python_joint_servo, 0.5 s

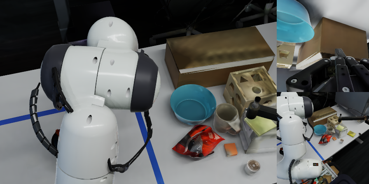R joints -37 21 13 -123 -96 140 126, 550 -344 159, 22 -73 -64, 95 32 -5, 0. Camera -249 -48 1129, 59 -18 -79, -29 -96 0
arm.servo_j([-0.638, 0.374, 0.226, -2.150, -1.680, 2.447, 2.201])
arm.gripper.move(0.000)

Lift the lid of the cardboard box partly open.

arm.servo_j([-0.605, 0.569, 0.179, -1.942, -1.739, 2.330, 2.329])
